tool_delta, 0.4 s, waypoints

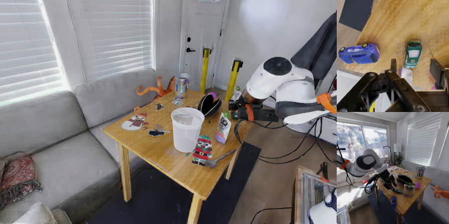R 342 424 682, 7 82 57, -100 1 9, 53. Camera 468, 1 53 84, 100 -2 0

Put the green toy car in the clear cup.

R501504526499499501499
